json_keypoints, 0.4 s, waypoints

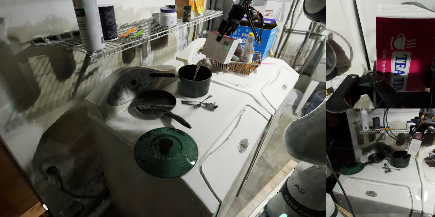R 619 -307 273, 28 19 -94, -14 98 16, 57. Camera 14 523 541, 65 -49 -58, -60 -80 1
{"arm": {"points": [585.9, -330.1, 386.4, 624.5, -344.7, 267.3, 614.0, -269.5, 279.5]}}

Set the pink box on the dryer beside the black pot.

{"arm": {"points": [593.9, -322.4, 276.4, 607.8, -351.2, 159.4, 602.3, -315.3, 155.6]}}
